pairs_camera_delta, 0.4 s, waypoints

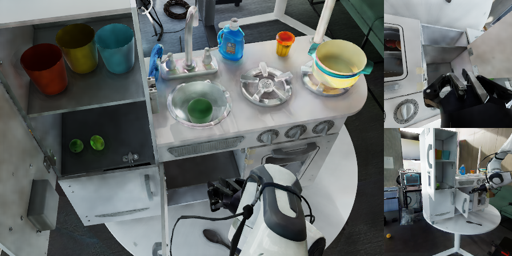R 63 145 986, -48 -26 84, -87 28 -41, 32. Camera 1200, -1 -59 -81

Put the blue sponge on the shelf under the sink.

position x=-12 y=-100 z=-119 rotation rx=-2.9 ry=-5.8 rz=+0.9 grip=+2
